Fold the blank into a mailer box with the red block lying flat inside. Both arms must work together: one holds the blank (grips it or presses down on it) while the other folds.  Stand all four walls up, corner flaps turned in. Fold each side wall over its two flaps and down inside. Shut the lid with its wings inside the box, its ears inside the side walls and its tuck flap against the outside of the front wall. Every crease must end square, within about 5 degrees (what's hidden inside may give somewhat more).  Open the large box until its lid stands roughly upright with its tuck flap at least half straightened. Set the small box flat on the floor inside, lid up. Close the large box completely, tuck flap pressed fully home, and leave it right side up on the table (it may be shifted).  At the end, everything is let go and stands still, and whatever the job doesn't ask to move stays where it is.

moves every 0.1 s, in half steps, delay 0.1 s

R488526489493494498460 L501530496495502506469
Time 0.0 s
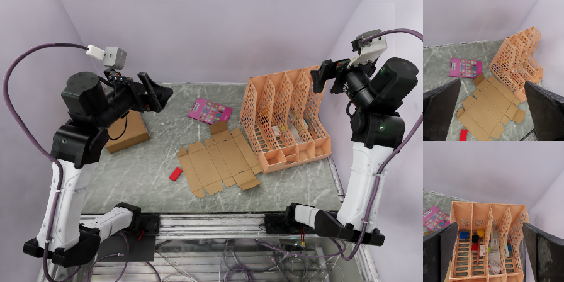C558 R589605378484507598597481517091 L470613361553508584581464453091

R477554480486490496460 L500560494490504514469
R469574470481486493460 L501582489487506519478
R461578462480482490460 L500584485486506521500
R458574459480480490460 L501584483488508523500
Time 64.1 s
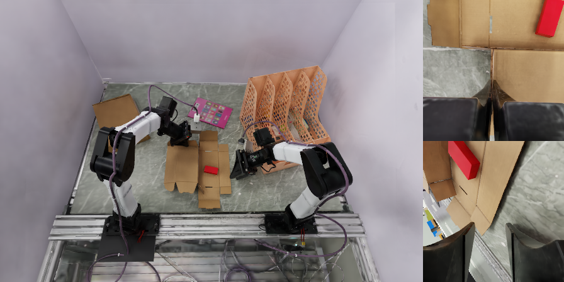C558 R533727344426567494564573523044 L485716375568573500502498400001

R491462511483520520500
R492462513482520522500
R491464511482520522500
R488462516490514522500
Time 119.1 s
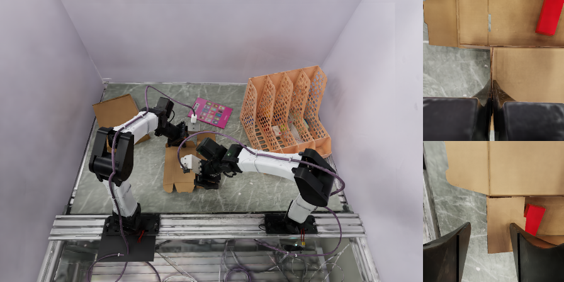C558 R502718334450586499498500600056 L482717375568574499502498400001

R500502500
R503508501
R503512503
R503516503
R501516502
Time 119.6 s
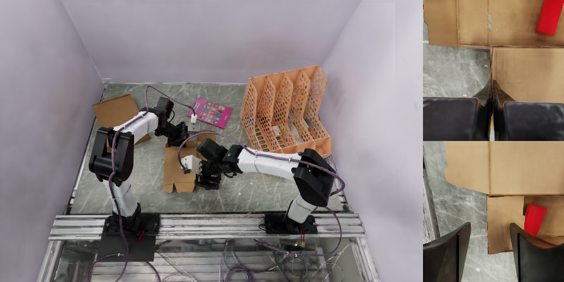C558 R502719334450587499497500600056 L482717375568574499502498400001

R500518500
R497520499
R497522499
R496516499
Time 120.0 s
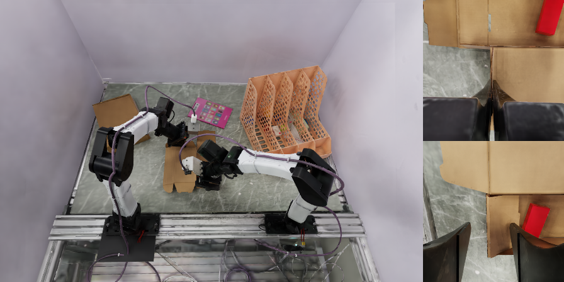C558 R503722334450587499498500600056 L482717375568574499502498400001

R495514497
R495514497
R496518495
R498520492
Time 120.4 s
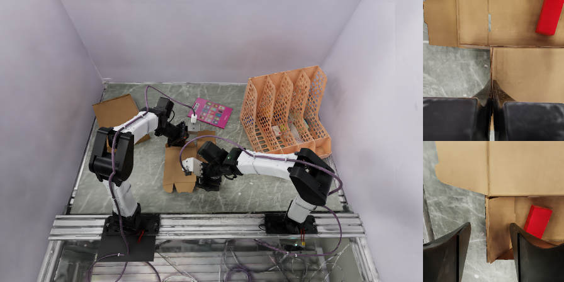C558 R503724334450586499498500600056 L482717375568574499502498400001

R496514495
R495508497
R496502499
R495502497
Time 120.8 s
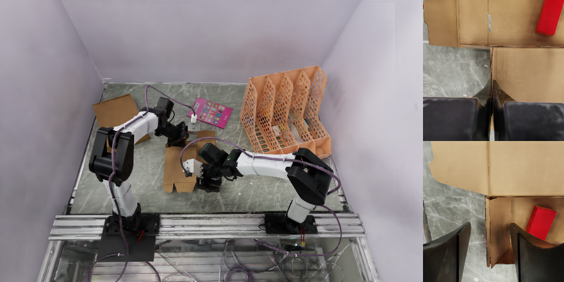C558 R503726334450586499498500600056 L482717375568574499502498400001

R497502497
R497502497
R499504496
R499502496
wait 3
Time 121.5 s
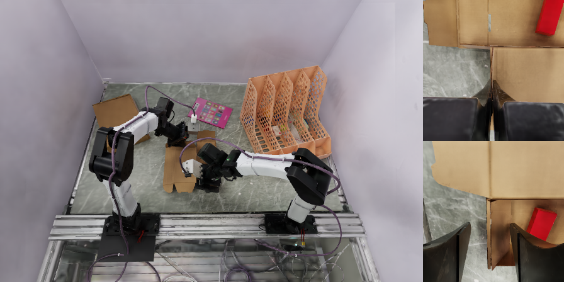C558 R503726334449586499497500600056 L482717375568574499502498400001

hold
R501502502502500499460
R501500502502500499460
R501500502502500499460
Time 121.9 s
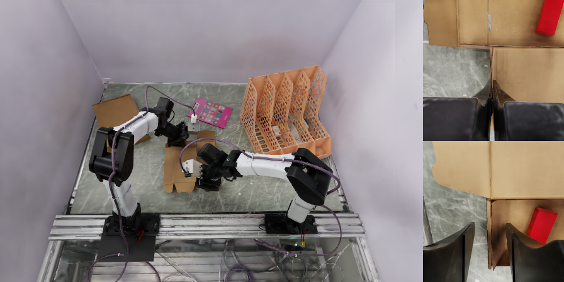C558 R503726334449586499498500600031 L482717375568574499502498400001

R502500499500500500482
R501502497500500500489
R500500500500498500493
R501500502500498500493
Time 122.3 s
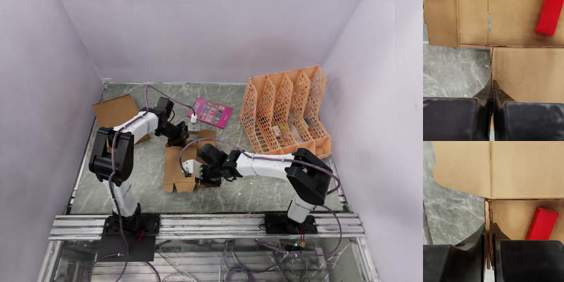C558 R503726334450586499498500600007 L483717375568574500502498400001

R500500500500498500493
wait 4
R502494499500500500540
R502488499500500500540
R502476499500500500540
R502464499500500500540
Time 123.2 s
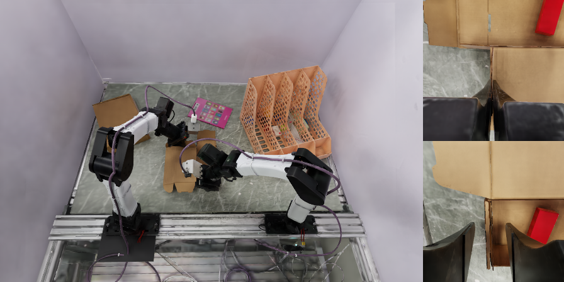C558 R503726333450586499498500600046 L483717375568574500502498400001

R500450500500500500540
R495436504501500504526
R491424505504500505500
R494420502504500507500
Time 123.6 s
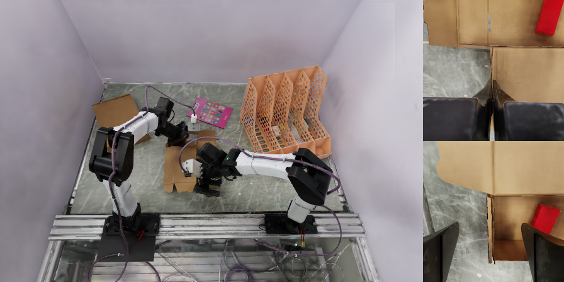C558 R504724333452588498498501600087 L483717375568574500502498400001

R496418499502500506500
R497420497
R474428491511498515500
R452436486520496525500
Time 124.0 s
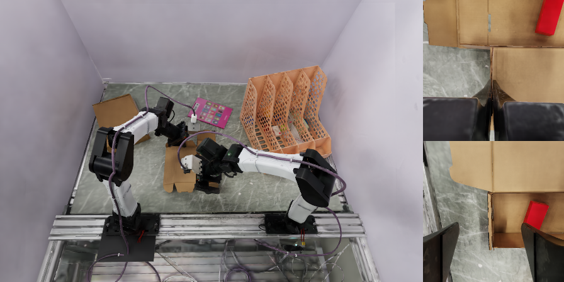C558 R503718333451587499498501600087 L483717375568574500502498400001

R432440484528496535500
R419444490532500542500
R416448499533504546500
R411446505534506548500
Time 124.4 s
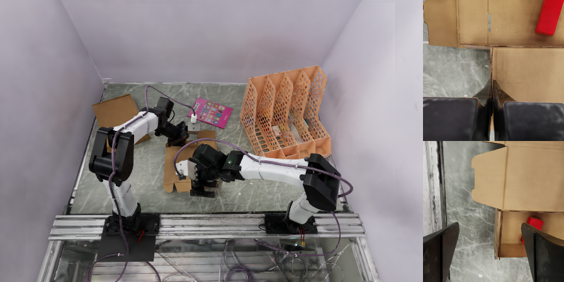C558 R496713329443582502492492599087 L483717375568574500502498400001

R400450509531500545500
R392456509527494540500
R407464513520494531500
R409480512519490526500
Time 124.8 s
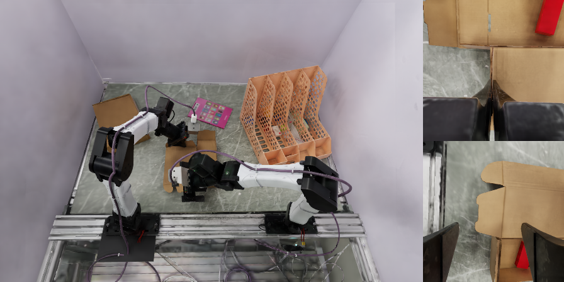C558 R485710327430571509491478597087 L483717375568574500502498400001

R409472512519490526500
R405460511519488527500
R421454510516492524500
R432456509515492522500
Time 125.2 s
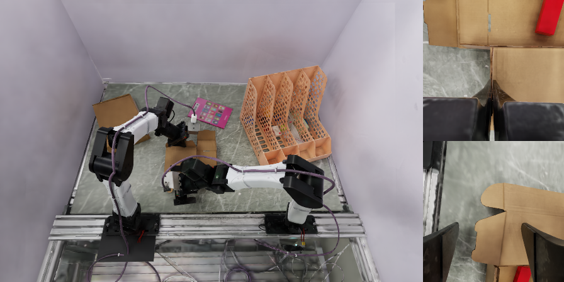C558 R474715327426567509486472595087 L483717375568574500502498400001

R440458509513492521500
R439462507512492519500
R444464503510494518500
R448464502510494518500
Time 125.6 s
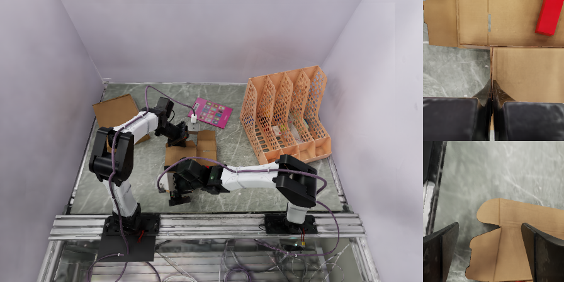C558 R469715327424564508483467593087 L483717375568574500502498400001

R450462501510494518500
R451460503508494518500
R451462503507494517500
R455462504507496517500
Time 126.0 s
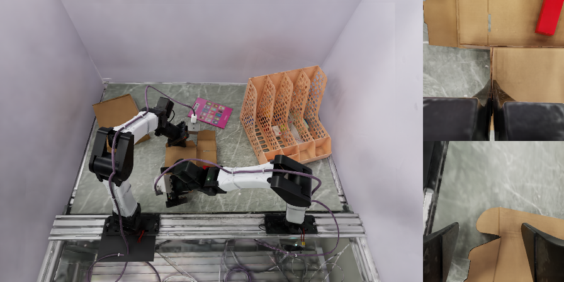C558 R466715327422562508481465592087 L483717375568574500502498400001

R463462501505496515500
R469462501505498515500
R471460503504498513500
R471460503504498513500
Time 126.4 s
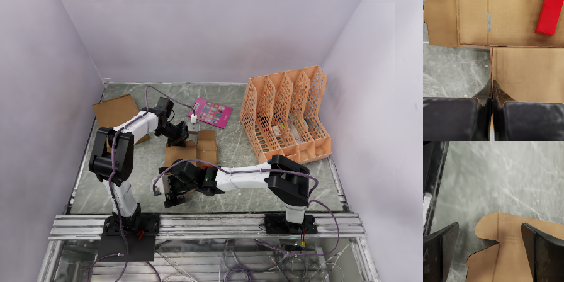C558 R464715327421561507480464591087 L483717375568574500502498400001

R473462502504498513500
R475466502502500512500
R485478500501500508500
R494488500
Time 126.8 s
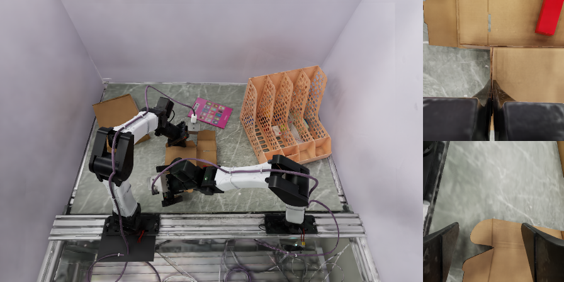C558 R461711327419558508481461590087 L483717375568574500502498400001

R498496501
hold
hold
R502506499501506491500
R503512501505510482500
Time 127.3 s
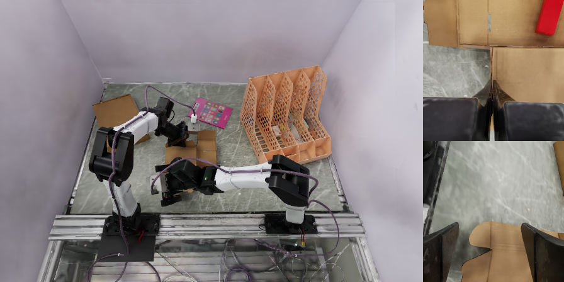C558 R460710327418557508482461590087 L483717375568574500502498400001

R507520502506516473500
R516536505507520462500
R530550509507524456500
R537556511506526452500
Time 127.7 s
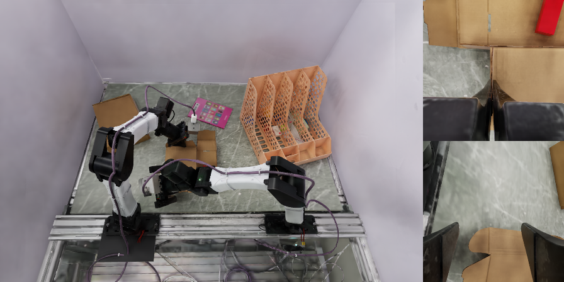C558 R457708326421560512482459589087 L483717375568574500502498400001

R543560511504522461500
R545558511503516470500
R545556511501512477500
R538546509501510483500
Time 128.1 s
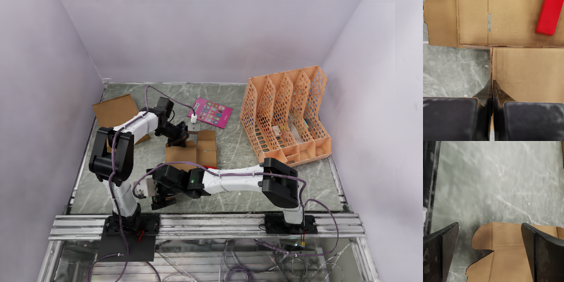C558 R458712326429568518483458589087 L483717375568574500502498400001

R538552507499510484500
R540556506499508484500
R539560504499508484500
R535558506500508485500
